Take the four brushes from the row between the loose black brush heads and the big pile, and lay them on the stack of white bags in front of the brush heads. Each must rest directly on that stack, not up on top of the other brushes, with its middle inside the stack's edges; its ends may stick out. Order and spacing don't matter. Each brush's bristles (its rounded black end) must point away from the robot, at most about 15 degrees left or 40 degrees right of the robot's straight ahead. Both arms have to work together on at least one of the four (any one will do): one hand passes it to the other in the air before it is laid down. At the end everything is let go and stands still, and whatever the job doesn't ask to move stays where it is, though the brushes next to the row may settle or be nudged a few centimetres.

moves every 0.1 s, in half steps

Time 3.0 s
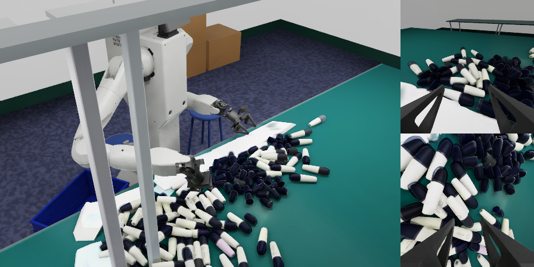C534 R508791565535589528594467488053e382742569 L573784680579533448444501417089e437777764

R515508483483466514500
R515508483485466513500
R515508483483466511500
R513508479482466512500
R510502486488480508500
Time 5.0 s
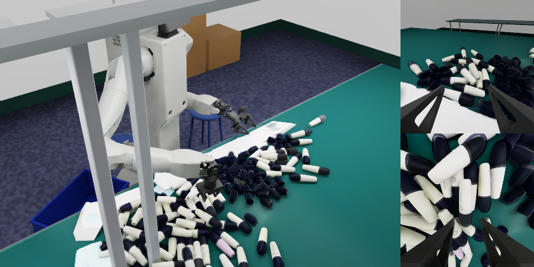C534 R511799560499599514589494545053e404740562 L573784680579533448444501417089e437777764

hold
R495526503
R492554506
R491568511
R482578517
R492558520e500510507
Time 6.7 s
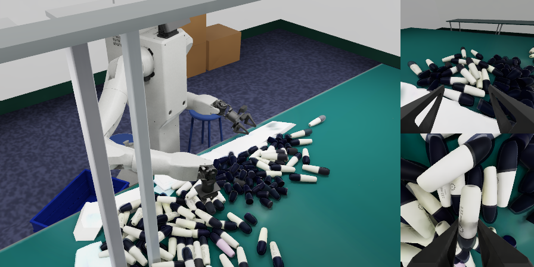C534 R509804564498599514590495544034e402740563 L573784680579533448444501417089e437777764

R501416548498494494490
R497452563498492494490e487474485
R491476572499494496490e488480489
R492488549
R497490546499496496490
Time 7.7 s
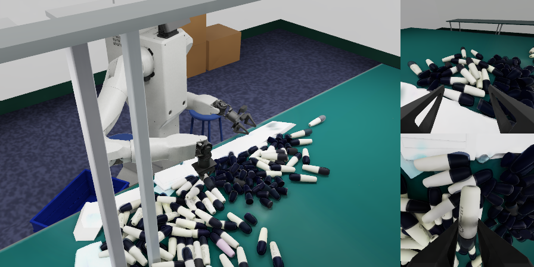C534 R506795592504599513585490552034e398737561 L573784680579533448444501417089e437777764

R497490567498496494490
R495496554
R493504558501494497490
R491504569499494496490
R490502582499492496490
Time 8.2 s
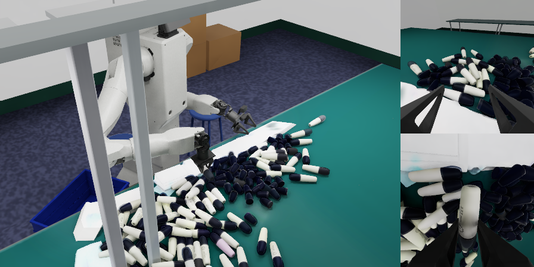C534 R506793604508599511582487555034e399739562 L573784680579533448444501417089e437777764

R492502563502494499490e511506502
R496502558501496497490e514506503
R498496562499496496490
R501490572500494493490
R498496557501494494490
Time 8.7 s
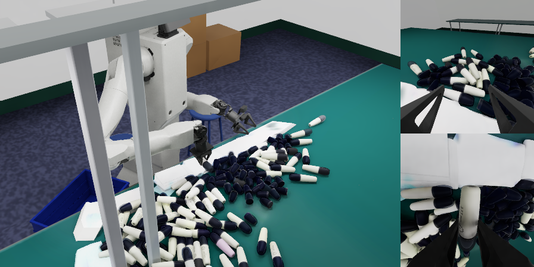C534 R505793620511599512579484559034e402742564 L573784680579533448444501417089e437777764

R494500562502494496490
R492502566499494496490
R491500579499494496490
R492500563502494499490e523512509
R495502564503494498490e524512508
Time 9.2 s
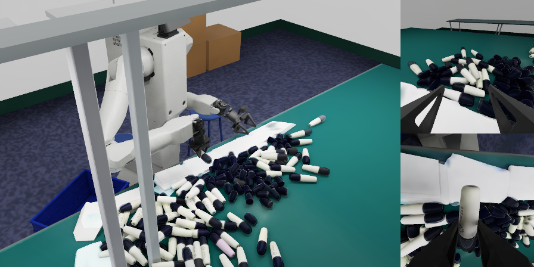C534 R502794636512598513576483563034e406748568 L573784680579533448444501417089e437777764

R500500560499496496490
R501498569497494492490
R498498562501494494490
R495518557503494498490
R494536548501496497490e513518515
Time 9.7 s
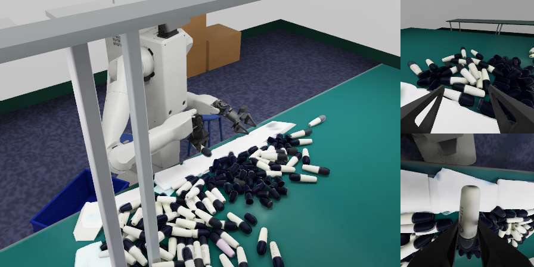C534 R503796648516598512572480566034e411753572 L573784680579533448444501417089e437777764

R494540548e513516515
R495526535
R506520515
R505526504
R497534499
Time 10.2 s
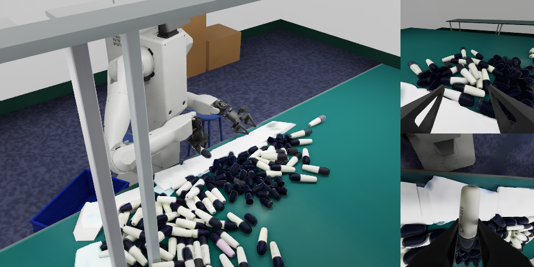C534 R503803654517598512572479566034e412755575 L573784680579533448444501417089e437777764

R495530503
R495524506
R498518504
R498518504
R495518503
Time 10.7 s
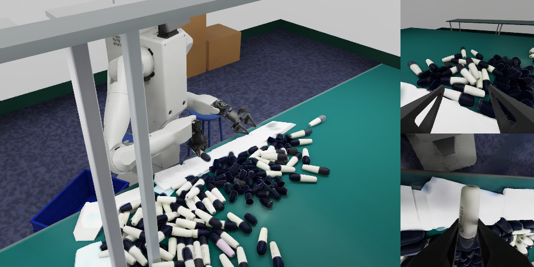C534 R502808653517598512572480566034e411756575 L573784680579533448444501417089e437777764

R495518503
R498514504
R498508504
R498502504
R498502504
R498502504
R498502504
R498502504
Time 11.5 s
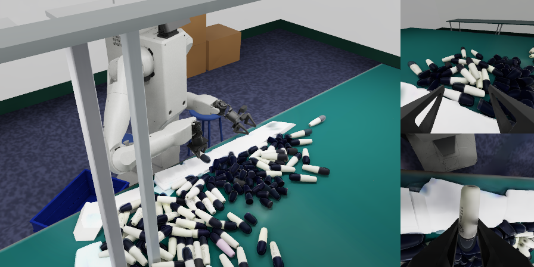C534 R502810654516598512572480566034e411756576 L573784680579533448444501417089e437777764

hold
hold
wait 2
R500514500499494498490
R500528500498492497490
R500536500496494498490
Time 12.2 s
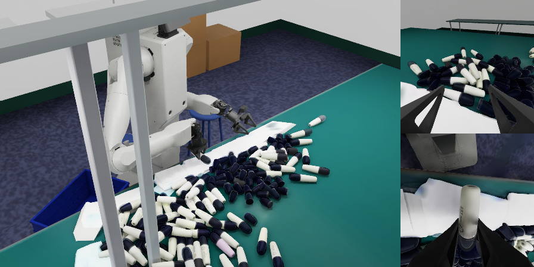C534 R502813654518598512569479569034e410757576 L573784680579533448444501417089e437777764

R502534499
R504524502
R504516502
R503508501500498500514
R500504500500498500511
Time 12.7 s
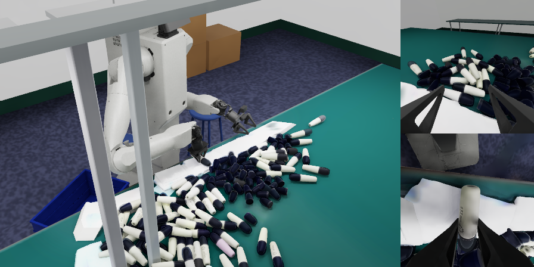C534 R502818655518598511568479570039e410758577 L573784680579533448444501417089e437777764

R500502500500500500508
hold
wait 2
R497478495
R493454493
R487420485
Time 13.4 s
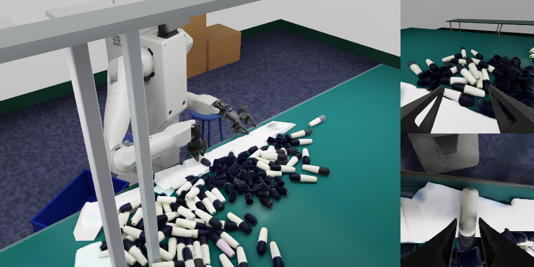C534 R500813655516598512568480571043e410757576 L573784680579533448444501417089e437777764

R489394473
R502404438500504500494
R510424418499506503494
R516458409498508504500
R520482412498508504500
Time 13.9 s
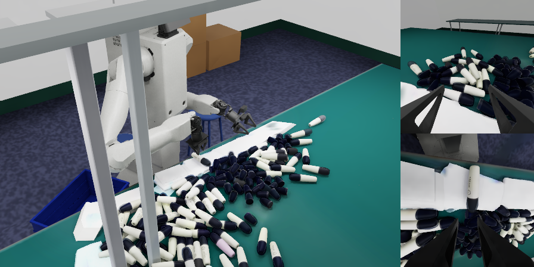C534 R502795641516598512571480568037e408747567 L573784680579533448444501417089e437777764

R519496422499506506500
R520500423499506506500
R522498425499506506500
R525496423501506504500
R524498421501506504500
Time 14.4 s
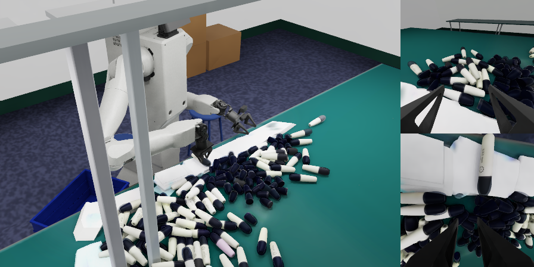C534 R506796624511599512574484565037e407741563 L573784680579533448444501417089e437777764

R524498418501508504500
R525496423499508506500
R525496423499506506500
R525496423501506504500
R523496424501506504500
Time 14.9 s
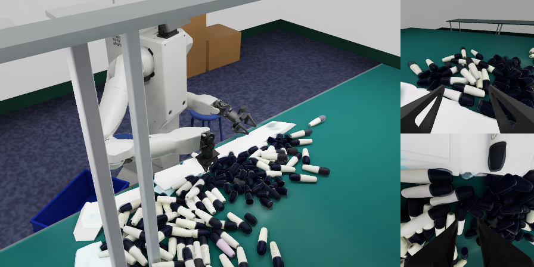C534 R512796607507599513578487561037e407737560 L573784680579533448444501417089e437777764

R523496419499508503500
R524496421499508503500
R523496424499506506500
R523494424499506506500
R526492424501506504500
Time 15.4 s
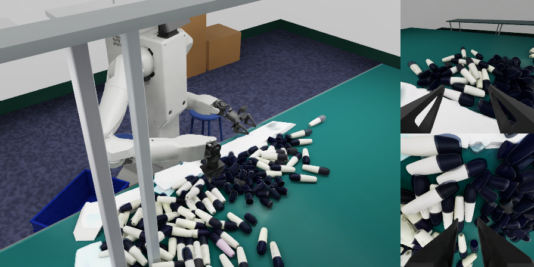C534 R516797588503599512582491557037e409734558 L573784680579533448444501417089e437777764

R526494424501508504500
R526496424501508504500
R525498430501506504500
R523498438
R518496456501504502500
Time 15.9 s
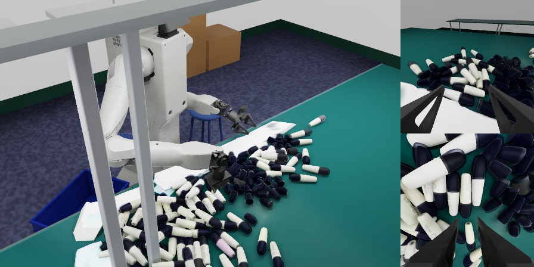C534 R521797572500599513585494553037e414732557 L573784680579533448444501417089e437777764

R514504471
R510514476e514492495
R508518480501502502500e514492495
R508510480
R509506484
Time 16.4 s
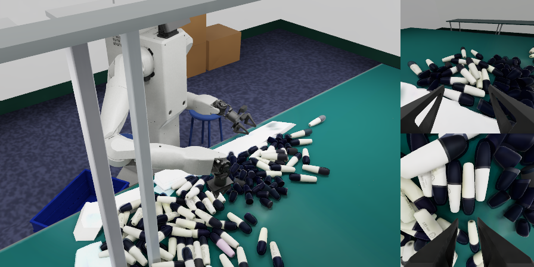C534 R523801566498599513586495551037e416732557 L573784680579533448444501417089e437777764

R507504488
R508506490
R507508488500502500500
R507508488
R505504494
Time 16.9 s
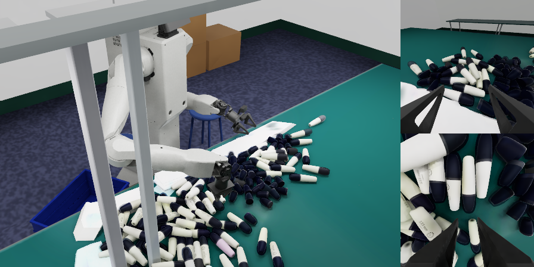C534 R524803564498599514586495550037e418732557 L573784680579533448444501417089e437777764

R503500498
R503498498
R502498499
R502496499
hold
R502522503
R503548508
R499562513
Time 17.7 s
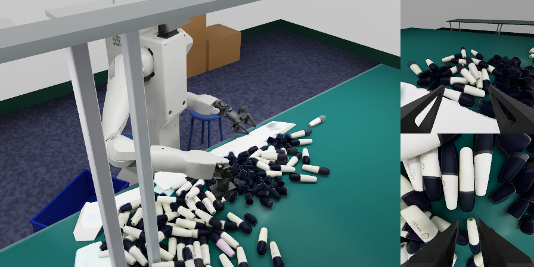C534 R526807563500599513586493550037e419734558 L573784680579533448444501417089e437777764

R493570522
R492560517
R495548511
R498532504
R498522504
